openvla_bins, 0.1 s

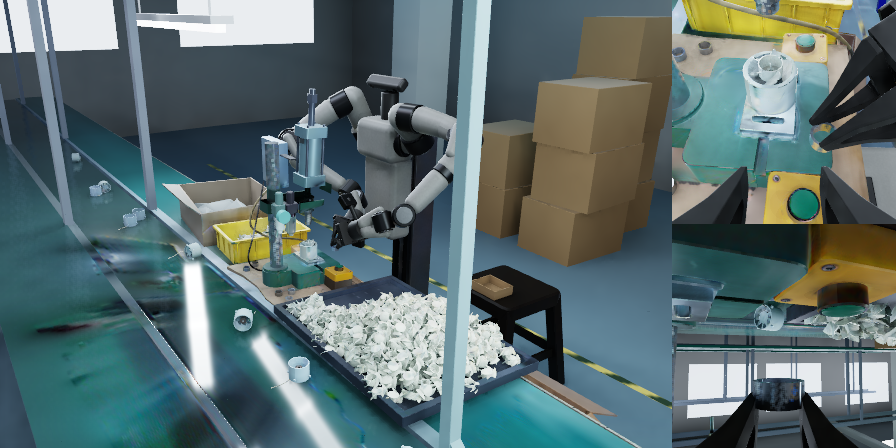R -1 65 1875, -51 73 -45, 80 21 -57, 20. L 11 36 1780, -52 19 83, 81 -20 55, 34. Camera 823, 0 -94 -34

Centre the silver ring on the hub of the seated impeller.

120 117 132 129 130 129 42 128 128 128 128 128 128 101
